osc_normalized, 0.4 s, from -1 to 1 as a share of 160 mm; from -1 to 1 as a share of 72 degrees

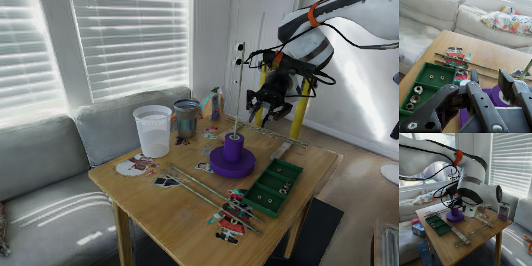R 510 -42 155, 5 93 -37, 99 1 16, 32. Camera 380 534 424, 41 -77 -48, -88 -48 2

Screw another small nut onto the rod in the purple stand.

[-0.196, 0.083, -0.079, -0.180, -0.066, 0.114, 0.28]
